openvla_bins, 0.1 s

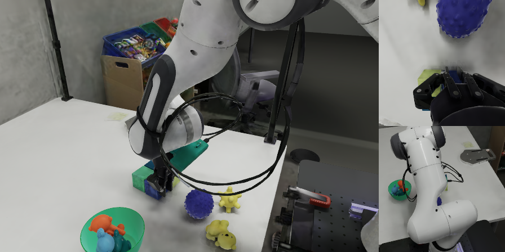R -72 198 901, 0 87 49, -57 41 -72, 30. Camera 644, 0 -87 -49

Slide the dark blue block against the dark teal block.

130 122 123 128 129 129 87
